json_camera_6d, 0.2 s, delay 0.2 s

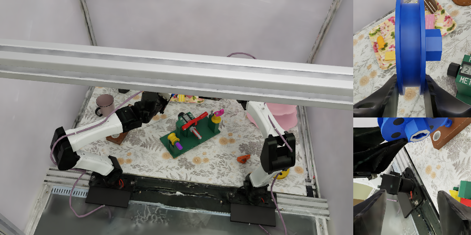R 92 -98 1259, -90 -14 41, 40 10 91, 51. L -50 -90 1288, 45 -57 69, 81 58 -5, 22. Camera 1262, 0 -62 -78
{"right": {"position": [0.092, -0.098, 1.259], "rotation": [0.165, -0.986, 0.032, 0.396, 0.096, 0.913], "gripper": 0.051}, "left": {"position": [-0.050, -0.090, 1.288], "rotation": [0.371, -0.585, -0.722, 0.814, 0.579, -0.051], "gripper": 0.022}}

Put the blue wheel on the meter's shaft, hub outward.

{"right": {"position": [0.077, -0.108, 1.248], "rotation": [0.179, -0.984, -0.020, 0.298, 0.035, 0.954], "gripper": 0.052}, "left": {"position": [-0.019, -0.102, 1.253], "rotation": [0.184, -0.590, -0.786, 0.810, 0.543, -0.218], "gripper": 0.000}}
